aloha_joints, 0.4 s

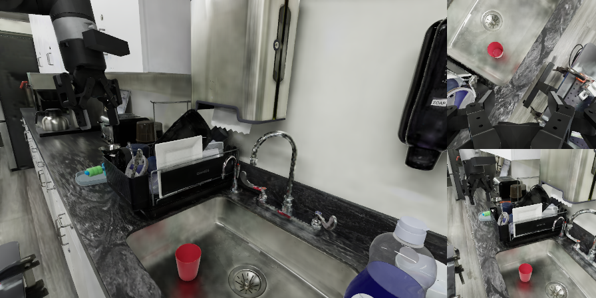R joints -184 -109 113 -99 -102 53, 377 55 342, 6 -22 -97, -85 -52 7, 70. Camera 244 -462 434, 67 69 -29, 72 -69 4
[-3.213, -1.898, 1.976, -1.725, -1.787, 0.931, 0.82]

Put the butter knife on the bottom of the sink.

[-2.851, -1.538, 1.758, -1.678, -2.133, 1.757, 0.52]
